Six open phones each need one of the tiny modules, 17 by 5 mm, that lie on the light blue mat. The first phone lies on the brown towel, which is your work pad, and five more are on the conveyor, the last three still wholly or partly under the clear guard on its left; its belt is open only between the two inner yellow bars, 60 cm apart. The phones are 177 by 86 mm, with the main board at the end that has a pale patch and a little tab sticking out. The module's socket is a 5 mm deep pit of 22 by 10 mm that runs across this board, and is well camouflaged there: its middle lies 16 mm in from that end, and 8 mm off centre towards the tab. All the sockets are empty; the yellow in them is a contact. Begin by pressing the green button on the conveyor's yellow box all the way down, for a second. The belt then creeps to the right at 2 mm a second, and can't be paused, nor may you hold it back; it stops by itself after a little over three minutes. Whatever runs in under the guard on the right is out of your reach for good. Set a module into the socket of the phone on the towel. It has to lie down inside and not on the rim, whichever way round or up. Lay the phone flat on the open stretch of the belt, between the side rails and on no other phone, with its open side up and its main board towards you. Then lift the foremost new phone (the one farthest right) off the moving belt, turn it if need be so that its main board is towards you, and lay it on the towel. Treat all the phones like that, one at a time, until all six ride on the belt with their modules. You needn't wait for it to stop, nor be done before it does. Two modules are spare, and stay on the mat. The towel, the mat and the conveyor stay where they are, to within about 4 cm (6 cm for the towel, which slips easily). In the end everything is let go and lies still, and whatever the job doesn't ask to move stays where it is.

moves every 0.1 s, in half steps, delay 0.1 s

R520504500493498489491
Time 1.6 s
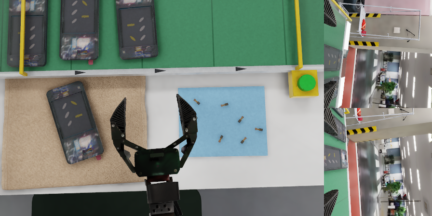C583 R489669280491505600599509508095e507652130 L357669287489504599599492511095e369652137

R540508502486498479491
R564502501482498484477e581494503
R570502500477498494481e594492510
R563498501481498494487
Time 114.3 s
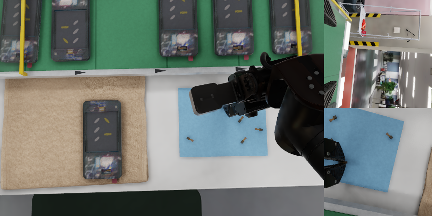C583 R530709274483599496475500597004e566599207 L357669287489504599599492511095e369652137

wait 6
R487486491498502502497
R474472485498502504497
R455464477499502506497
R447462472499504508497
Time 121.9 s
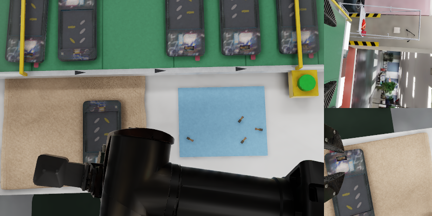C583 R461699238470595506519500598041e549615217 L357669287489504599599492511095e369652137

R497498506501538506519
R501502508500540502512e500518486
R499504506498540500514e499510492
R501504508498540498510
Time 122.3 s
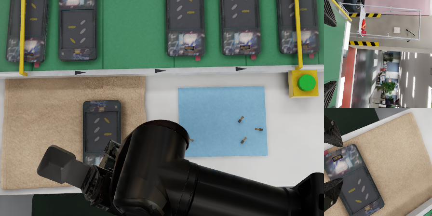C583 R461699240469594516545500589062e551621212 L357669287489504599599492511095e369652137

R499504506498540500514
R496504504498540502511
R498504504498540500515
R498504504498538500510
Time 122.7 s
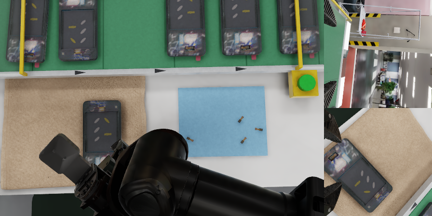C583 R461699242476594524570500572077e550624209 L357669287489504599599492511095e369652137

R496502504500538502513
R496502502500538502509
R492504499498538502508
R492506501498538500505
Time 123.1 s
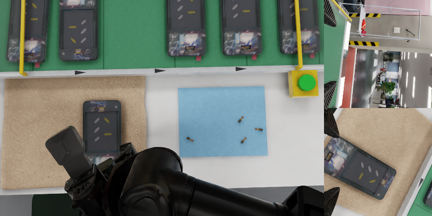C583 R461700244484594530587499549090e549629205 L357669287489504599599492511095e369652137

R494508503498538500500
R492510503498538502500
R494512505500538502500
R496512504500536500500e481516496
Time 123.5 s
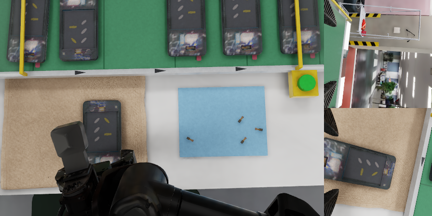C583 R460701246493594534598500522093e546635202 L357669287489504599599492511095e369652137

R496510502498528500500e487506506
R498506502500520500500
R498504502500510500500
R498504496
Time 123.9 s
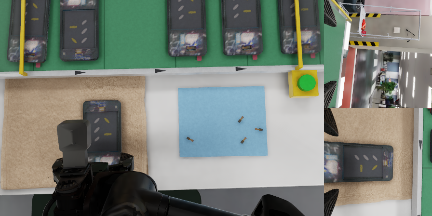C583 R460702247499594534600500504093e543637202 L357669287489504599599492511095e369652137

hold
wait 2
R500512504
R501524508
R501534512
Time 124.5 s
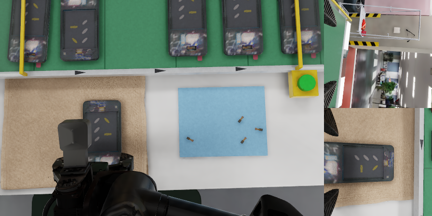C583 R460704247499594534600500503093e542638202 L357669287489504599599492511095e369652137

R499538512
R501530508e497492512
R501522506e500490514
R503510506500500500476
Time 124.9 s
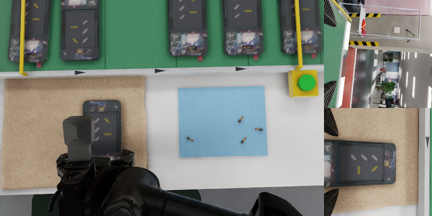C583 R460710249499594534600500503093e541638202 L357669287489504599599492511095e369652137

R502504504500502500476
R500500502500502500479
R502500502500500500485
R502500502500500500485
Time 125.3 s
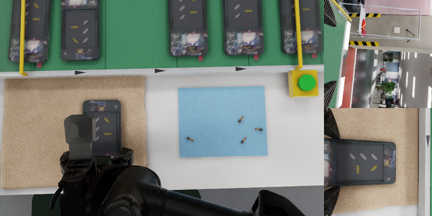C583 R460711249499594534600500503086e542637203 L357669287489504599599492511095e369652137

R500500500500500500485
R500476500
R500454500
R502430518
R505420530
R512438553e513454541
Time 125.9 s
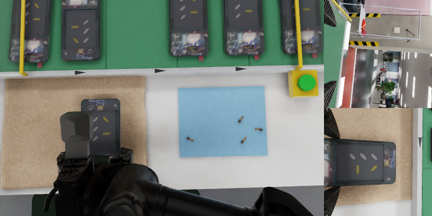C583 R461702250499595532600500503086e543634205 L357669287489504599599492511095e369652137

R515462567e511450543
R521478562
R519488560
R519496566
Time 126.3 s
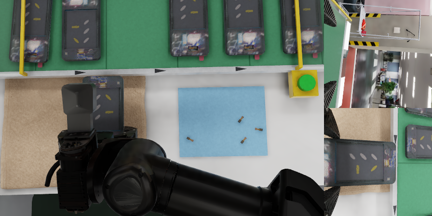C583 R464695261499594533600500503086e544626212 L357669287489504599599492511094e369652137

R525496578e497462530
R514494553e499466526
R518496552
R519500560
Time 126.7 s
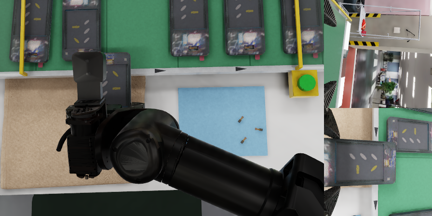C583 R467695273499594533600500503086e544621217 L357669287489504599599492511094e369652137

R523496576
R514494553
R514496553
R515498561
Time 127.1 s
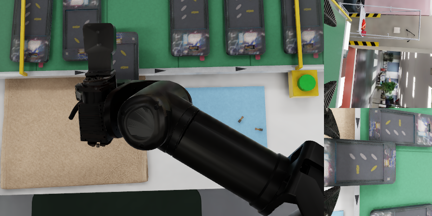C583 R471695285499594533600500503086e542617221 L357669287489504599599492511094e369652137

R522496574
R516496553
R516498551
R517502561
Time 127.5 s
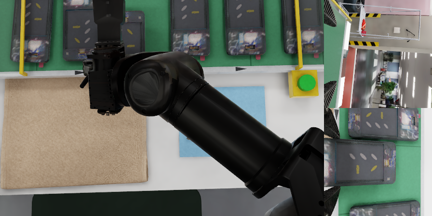C583 R474695296499594533600500503086e537614225 L357669287489504599599492511094e369652137

R524500574
R518498550
R515506541
R510514539
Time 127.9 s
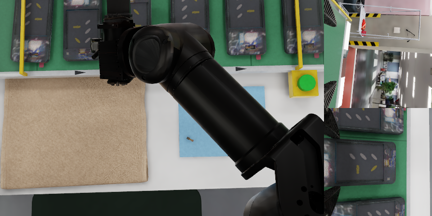C583 R478695307499594533600501503086e531610229 L357669287489504599599492511094e369652137

R512512539
R511508531
R506504519
R504508514
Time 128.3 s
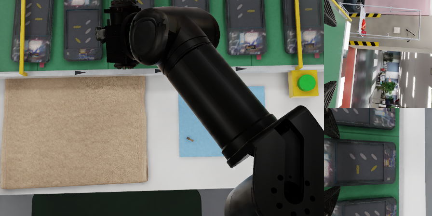C583 R480698314499594533600500503086e525609231 L357669287489504599599492511094e369652137

R501512510
R503514510
R503512510
R501508508
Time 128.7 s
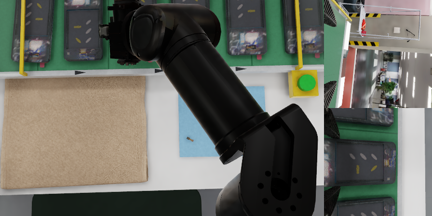C583 R481701316499594533600500502086e523609232 L357669287489504599599492511094e369652137

R498508504
R498510502
R498508500502500500514
R498504500500502500509
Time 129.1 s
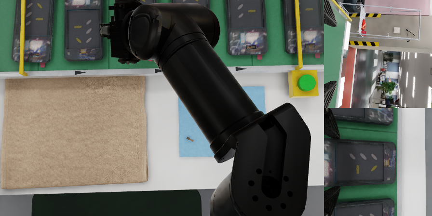C583 R481702317499594534600500502086e521609232 L357669287489504599599492511094e369652137

R498500498500500500508
R500500500500500500505
hold
hold
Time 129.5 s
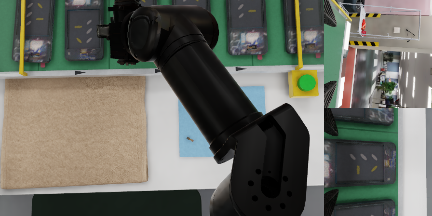C583 R480703317499594534600500502094e521609232 L357669287489504599599492511094e369652137

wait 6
R495484494
R493470489
R474464485
R456464485504498500500
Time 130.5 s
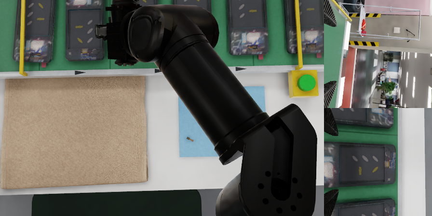C583 R480699315500594534600500501094e523609232 L357669287489504599599492511094e369652137

R436474485
R426488486502498502500
R436494489
R447498490502500502500
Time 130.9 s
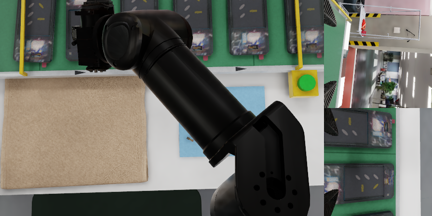C583 R468695313500593536600500502094e521610232 L357669287489504599599492511094e369652137

R455500495
R455502493502498500500
R465502496
R479504496
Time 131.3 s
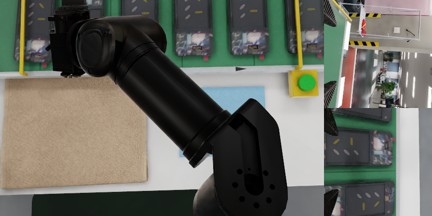C583 R459694312499593538600500502094e516611233 L357669287489504599599492511094e369652137

R481502496
R486502498
R486502498502500500500
R486502498
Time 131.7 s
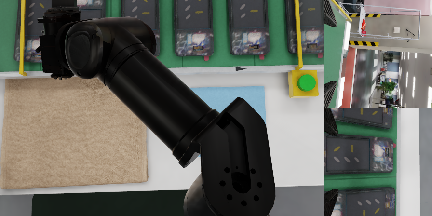C583 R455694312499592538600500502094e513611233 L357669287489504599599492511094e369652137

R483502494
R483502496
R492502497
hold
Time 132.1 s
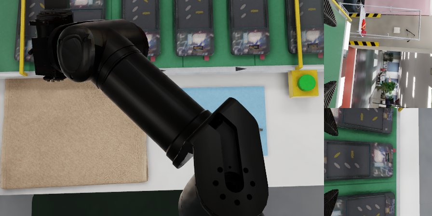C583 R453694312499592539600500502094e512611233 L357669287489504599599492511094e369652137

hold
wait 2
R498514504
R497526508
R499534512
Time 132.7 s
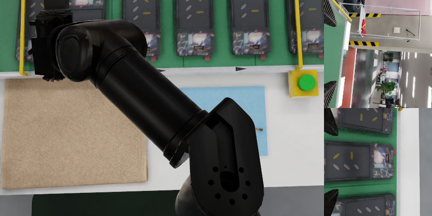C583 R452696312499592539600500502094e510612233 L357669287489504599599492511094e369652137

R502536514
R503530510
R505522508
R502512504500500500475
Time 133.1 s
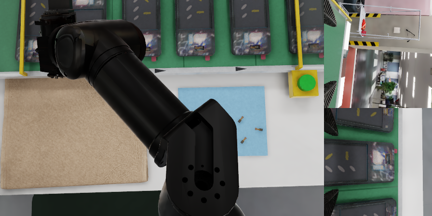C583 R452702315499592539600500502094e505612233 L357669287489504599599492511094e369652137

R502504500500500500475
R500500500500500500479
R500498498500500500485
R500496500500500500485
